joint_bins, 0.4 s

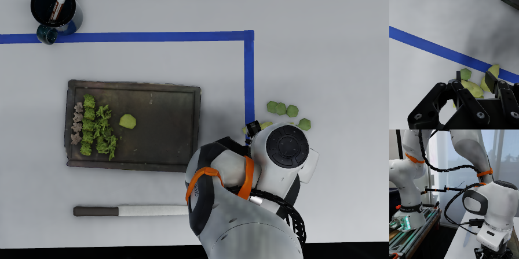R joints -5 27 -14 -138 17 163 43, 443 -182 60, -1 0 -100, 97 22 -1, 49. Camera 450 -32 1117, 7 -1 -100, -15 -99 0

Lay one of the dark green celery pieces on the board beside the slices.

126 129 126 129 134 127 136 138
